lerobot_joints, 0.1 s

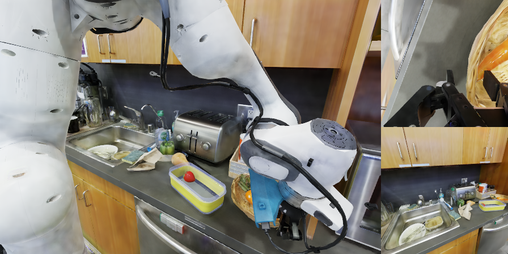R joints -18 14 -30 -133 49 144 -23, 392 -364 58, 33 13 -93, 85 38 36, 44. Camera -80 -370 483, 79 51 -33, 54 -84 1
{"j1.pos": -18.0, "j2.pos": 14.1, "j3.pos": -29.6, "j4.pos": -133.4, "j5.pos": 49.3, "j6.pos": 144.0, "j7.pos": -22.7, "grip.pos": 50}

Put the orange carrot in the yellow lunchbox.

{"j1.pos": -16.6, "j2.pos": 9.0, "j3.pos": -32.2, "j4.pos": -135.1, "j5.pos": 42.3, "j6.pos": 143.2, "j7.pos": -15.3, "grip.pos": 51}
